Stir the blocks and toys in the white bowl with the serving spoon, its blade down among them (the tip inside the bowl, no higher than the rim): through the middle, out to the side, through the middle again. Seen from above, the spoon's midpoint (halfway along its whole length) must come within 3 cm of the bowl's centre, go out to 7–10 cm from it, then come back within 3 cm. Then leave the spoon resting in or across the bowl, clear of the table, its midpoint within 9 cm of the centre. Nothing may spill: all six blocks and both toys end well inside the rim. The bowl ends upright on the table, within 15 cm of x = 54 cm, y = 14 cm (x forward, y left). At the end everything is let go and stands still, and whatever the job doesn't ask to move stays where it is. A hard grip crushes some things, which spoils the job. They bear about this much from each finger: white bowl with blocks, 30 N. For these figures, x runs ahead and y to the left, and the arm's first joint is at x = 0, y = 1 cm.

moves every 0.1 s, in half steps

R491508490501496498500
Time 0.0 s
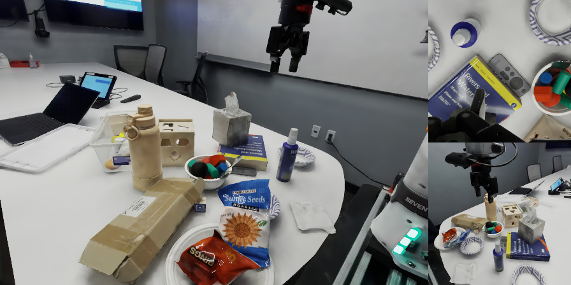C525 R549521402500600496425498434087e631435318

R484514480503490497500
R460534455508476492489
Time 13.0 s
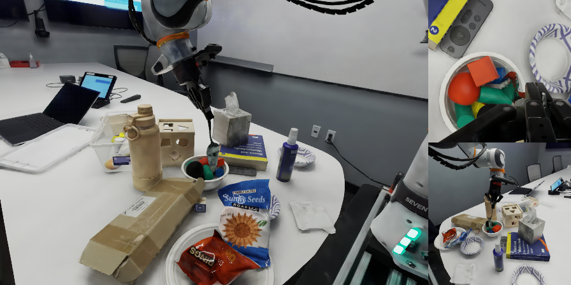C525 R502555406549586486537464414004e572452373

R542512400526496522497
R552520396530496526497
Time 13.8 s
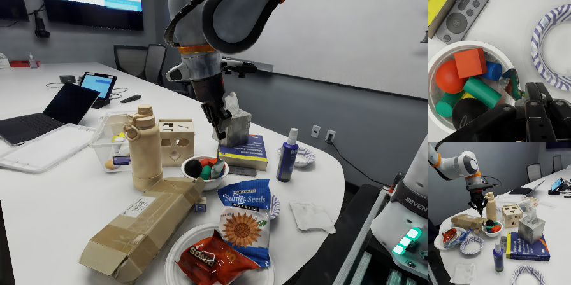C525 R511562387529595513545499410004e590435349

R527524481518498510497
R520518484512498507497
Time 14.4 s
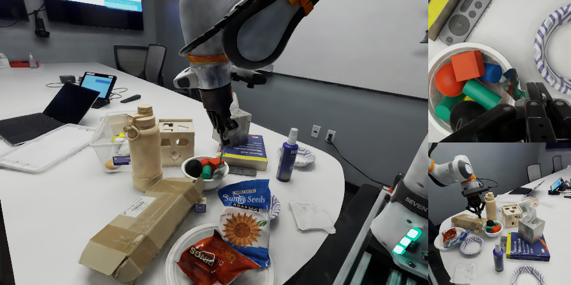C525 R513565386525595520545507411004e592434346

R505498493
R504498495
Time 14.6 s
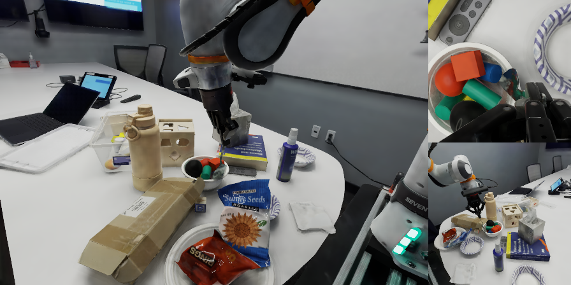C525 R513565385525595520545507411003e592434345

R503500497
R504500500
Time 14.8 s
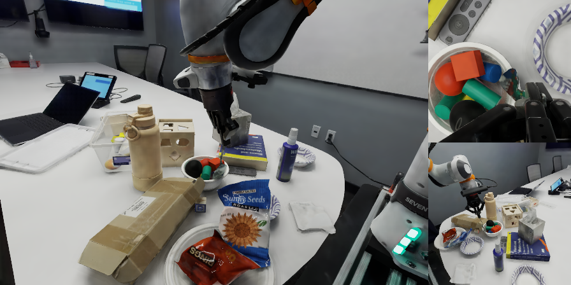C525 R513564385525595521545508411003e593434345

hold
hold
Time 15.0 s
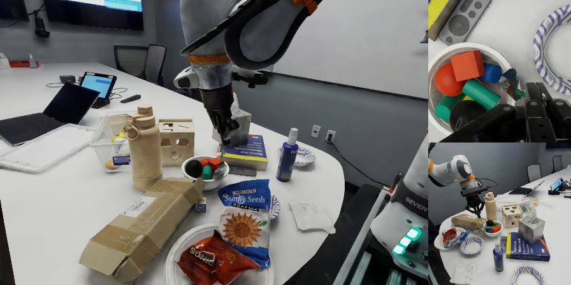C525 R513564385525595521545508411003e593434345

hold
hold
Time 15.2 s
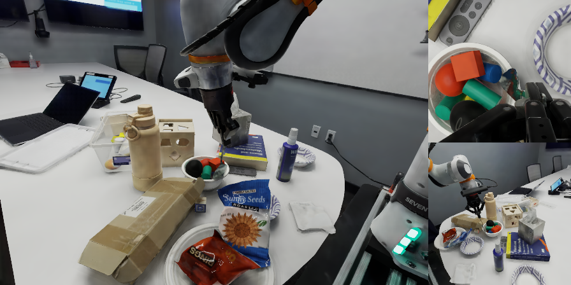C525 R514564385525595521545508411003e593434345

hold
hold
R501502498500500500540
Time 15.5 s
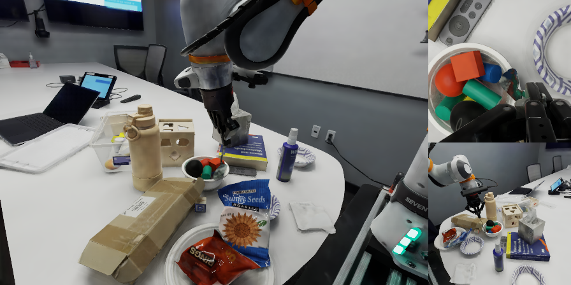C525 R514564385525595521545508411005e593434345

R501502498500500500540
R501502498500500500540
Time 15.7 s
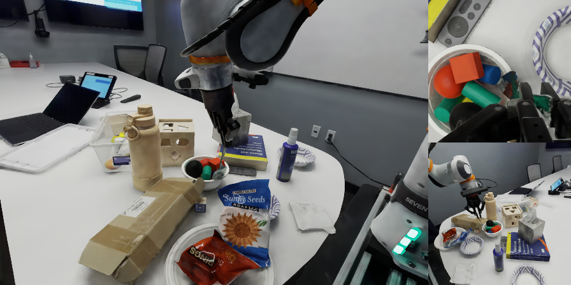C525 R514565385525595521545508411018e593434345

R498500499500500500534
R496498500500500500525
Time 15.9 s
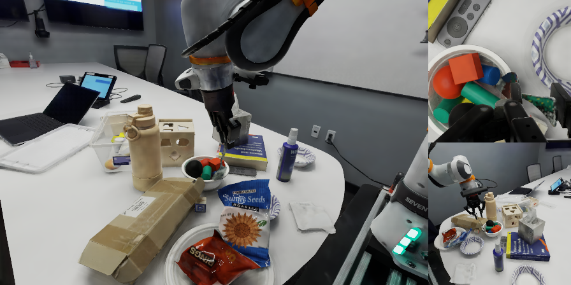C525 R514565385525595521545507411031e593434345

R496498500500500500517
R496498500500500500508
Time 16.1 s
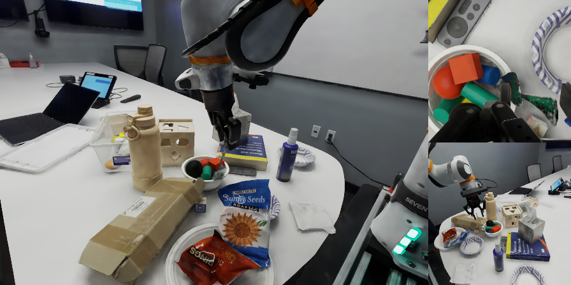C525 R514565385525595521545507411048e593434345

R496498500
R496498500
R496498500
R496498500
R496498500
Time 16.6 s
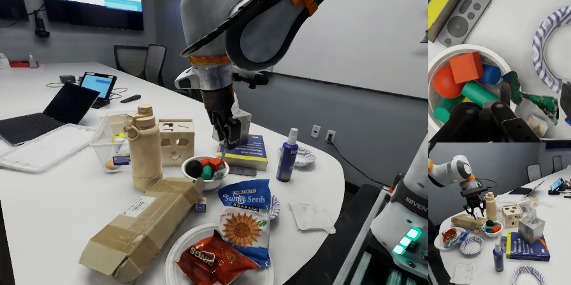C525 R514565385525595521545508411048e593434345

hold
hold
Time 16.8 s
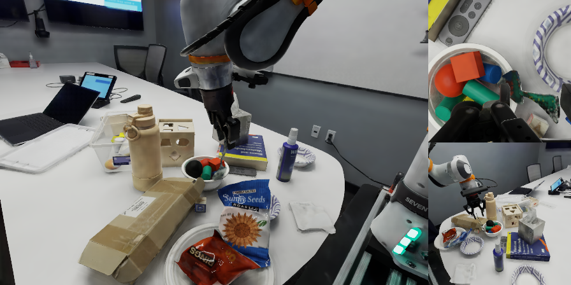C525 R514564385525595521545508411048e593434345

R497488497
R494476493
R489450489
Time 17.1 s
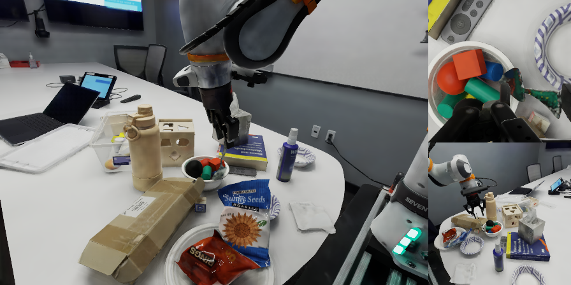C525 R512563385524595521545508411048e593434344

R486426481
R484402476499500497522
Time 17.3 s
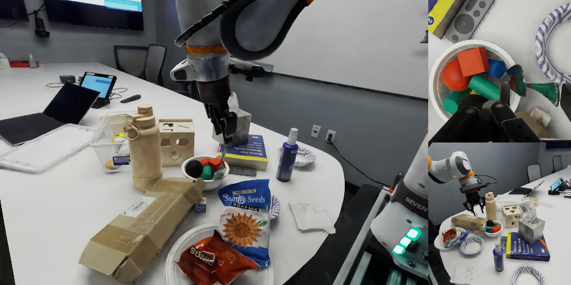C525 R511559385524594522544509411049e594433343

R482388471496498498522
R486390470496498498537
